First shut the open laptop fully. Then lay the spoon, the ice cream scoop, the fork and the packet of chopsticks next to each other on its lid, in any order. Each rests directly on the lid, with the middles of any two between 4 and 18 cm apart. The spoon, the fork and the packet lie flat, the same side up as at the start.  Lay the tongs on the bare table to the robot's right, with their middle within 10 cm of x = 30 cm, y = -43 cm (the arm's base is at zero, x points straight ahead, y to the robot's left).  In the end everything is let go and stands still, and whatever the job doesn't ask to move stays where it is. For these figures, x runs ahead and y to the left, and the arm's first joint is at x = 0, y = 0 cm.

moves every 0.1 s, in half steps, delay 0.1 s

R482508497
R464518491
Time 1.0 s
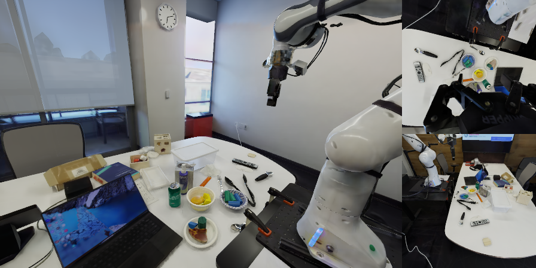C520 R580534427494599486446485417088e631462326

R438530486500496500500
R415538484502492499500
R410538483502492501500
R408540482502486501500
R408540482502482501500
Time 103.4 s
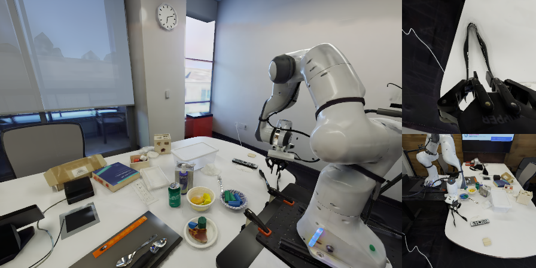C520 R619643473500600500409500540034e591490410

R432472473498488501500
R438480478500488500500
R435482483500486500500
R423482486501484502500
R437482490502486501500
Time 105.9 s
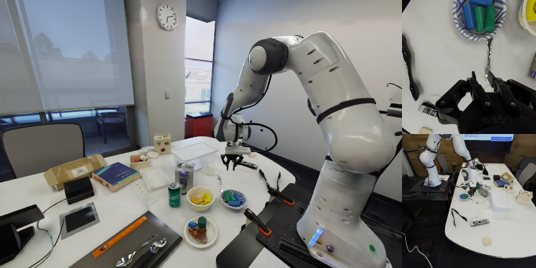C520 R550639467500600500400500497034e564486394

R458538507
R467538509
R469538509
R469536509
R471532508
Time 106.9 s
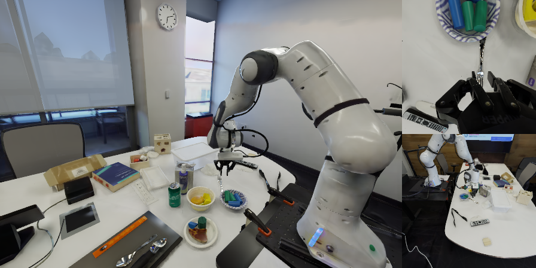C520 R543647466502600498400502495034e559493397

R484522511
R486516510
R487512512504502505500
R487510512504502505500
R487510512504502505500
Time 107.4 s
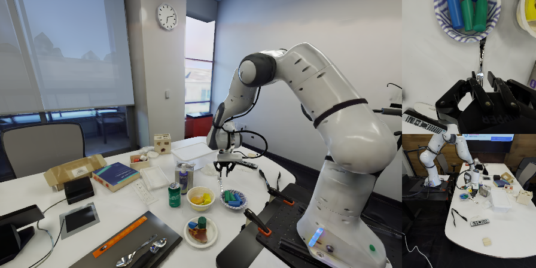C520 R542649466502600498400502495034e558495398

R489510511504502505500
R494510508
R499506504
hold
hold
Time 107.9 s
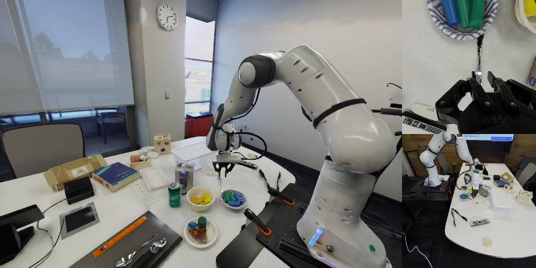C520 R541651467500600500400500497034e558496399

hold
hold
hold
hold
hold
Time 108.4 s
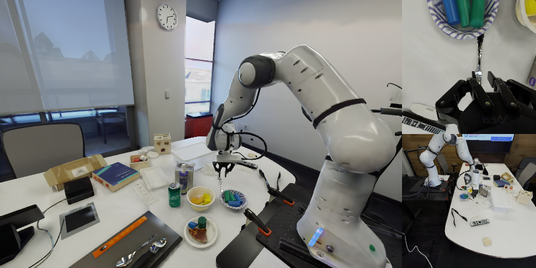C520 R541651467500600500400500496034e558496399

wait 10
R498516492
R496536485
R495552481
R500562484
R503562489
R504556499
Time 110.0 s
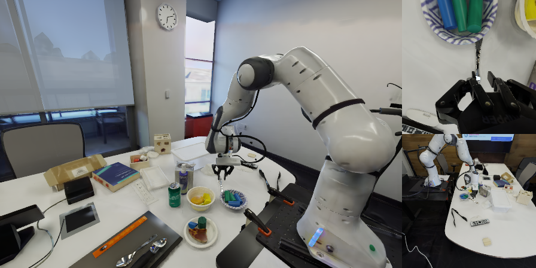C520 R540656463499600499400499496034e557498400

R504550505
R499542513
R498538515
R498538515
R497538513
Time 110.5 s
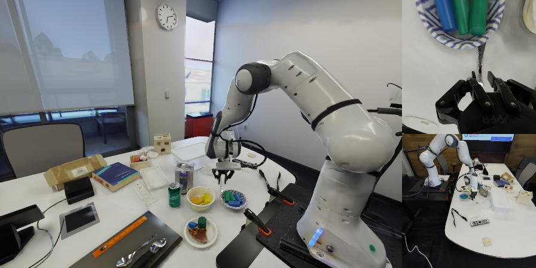C520 R540660463500600499400500496034e557502402

R497538511
R497534511
R497530513
R497526513
R497522513
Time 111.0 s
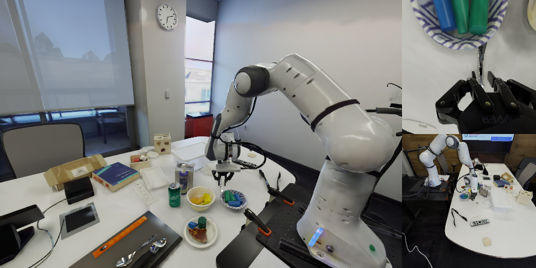C520 R540663463500600499400500496034e556504403

R499522511
R499520511
R500518508
R500514506
R499508504
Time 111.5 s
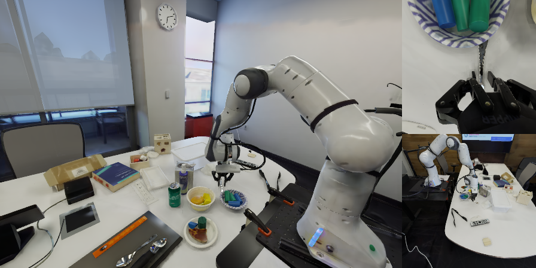C520 R540665464500600500400500496034e556506403

hold
R498498501500500500465
R500496500500500500465
R499496498500500500469
R501496498500500500479
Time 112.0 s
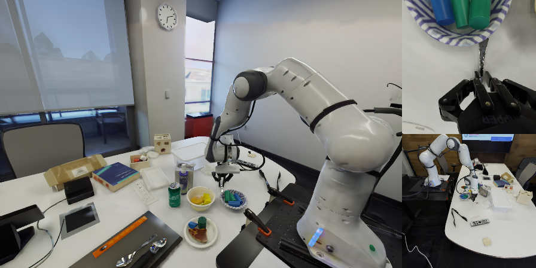C520 R540666464500600500400500496011e556507404

R501496498500500500490
R501496498500500500491
R501496498500500500491
R501496498500500500491
R501496498
R501496498
R501496498
R501496498
R501496498
R501496496
R501496496
R501496496
R499496498
hold
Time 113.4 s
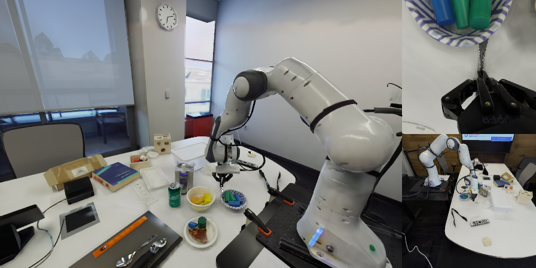C520 R540666464500600500400500496009e556507404

hold
hold
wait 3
R490488509
R479474520
R456444529
